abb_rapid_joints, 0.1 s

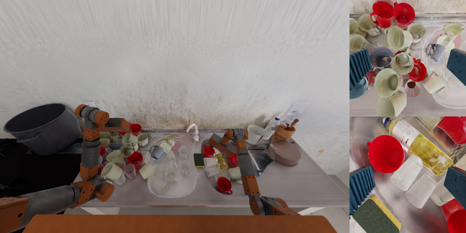R joints 128 -91 -88 -71 -5 94 39, 564 -299 182, 27 -6 -96, -64 -76 -13, 79. L joints -121 -95 113 -124 5 127 -19, 527 319 434, 50 0 -87, -1 -100 0, 88. Torso joints 359. Base. Camera 56 1 925, 77 1 -63, 1 -100 -1
T_ROB_R: MoveAbsJ [128.4,-90.9,-88.3,-71.5,-5.1,93.8,39.1], vmax, fine, tool0;
T_ROB_R: g_MoveTo 79.0;
T_ROB_L: MoveAbsJ [-121.3,-95.3,112.8,-124.1,5.4,127.2,-19.3], vmax, fine, tool0;
T_ROB_L: g_MoveTo 88.0;
Set_torso [359.0];
Set_base [0.0,0.0,0.0];

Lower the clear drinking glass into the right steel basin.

T_ROB_R: MoveAbsJ [128.1,-90.4,-88.3,-74.1,-3.7,96.2,37.1], vmax, fine, tool0;
T_ROB_R: g_MoveTo 79.3;
